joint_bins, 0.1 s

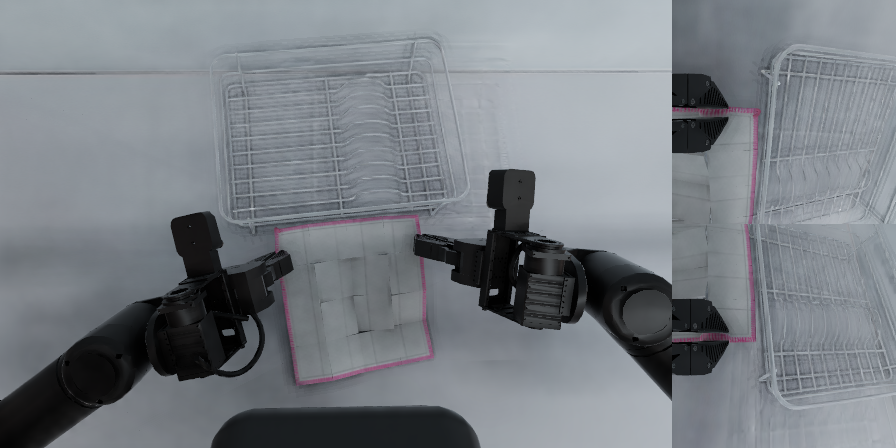R joints 8 -57 5 -137 -122 42 -59, 345 -165 88, 39 35 -85, 9 -93 -35, 9. L joints -2 46 -32 -145 109 23 80, 322 65 83, 44 -28 -85, 8 -93 35, 9. Camera 150 6 854, 29 -4 -96, -2 -100 4

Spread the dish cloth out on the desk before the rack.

128 128 128 128 128 128 128 0 128 128 128 128 128 128 128 0
